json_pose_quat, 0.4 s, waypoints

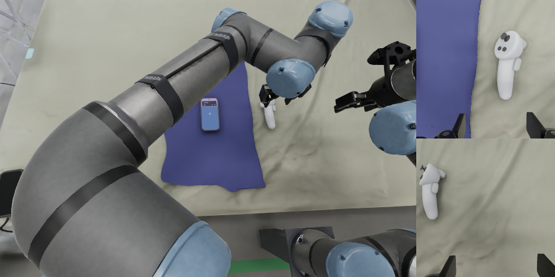R 409 -420 233, 18 0 -98, 0 -100 0, 88. L 473 -232 170, 0 0 -100, 10 -99 0, 70. Camera 138 20 751, 35 -3 -94, -5 -100 2
{"right": {"position": [0.409, -0.420, 0.233], "rotation": [0.002, -0.996, -0.001, -0.088], "gripper": 0.088}, "left": {"position": [0.473, -0.232, 0.170], "rotation": [0.001, -0.999, -0.050, 0.000], "gripper": 0.070}}

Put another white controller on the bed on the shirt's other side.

{"done": true}
